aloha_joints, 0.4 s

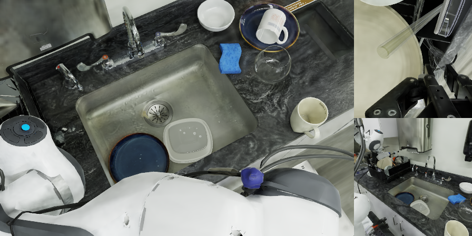R joints 39 7 6 -116 35 139 -82, 411 511 217, -5 51 -86, -98 -20 -6, 22. Camera 154 196 999, 34 -17 -92, -45 -89 0
[0.684, 0.118, 0.110, -2.030, 0.613, 2.418, -1.425, 0.26]

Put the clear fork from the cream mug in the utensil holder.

[0.685, 0.124, 0.116, -2.042, 0.655, 2.454, -1.466, 0.50]
